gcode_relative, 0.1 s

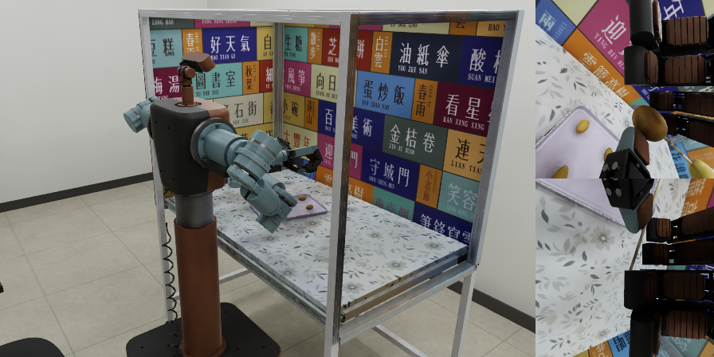R 467 -88 216, 10 -21 -97, -88 44 -18, 4, tips -67 -82 97, -68 -96 101, -43 -100 95, -14 -81 62, 5 -92 52. L 529 104 187, 65 -24 -72, 55 -51 67, 17, tips -69 83 98, -72 114 108, -46 117 104, -12 83 62, 8 92 53. Camera -723 -1440 851, 56 76 -34, 81 -59 0

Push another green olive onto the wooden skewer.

T1 G91 G1 X0.0 Y0.0 Z0.0 A0.0 B0.0 C0.0 S1.4
T2 G91 G1 X-0.3 Y-0.7 Z0.2 A0.0 B0.0 C0.0 S12.2
